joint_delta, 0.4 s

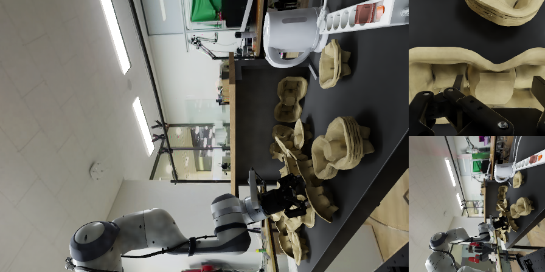R joints 15 22 4 -139 -55 137 -28, 421 53 48, 5 -56 -83, -100 -10 0, 84. Camera -30 -588 298, 73 68 11, 7 9 -99

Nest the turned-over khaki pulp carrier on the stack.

R495521492506482525511500
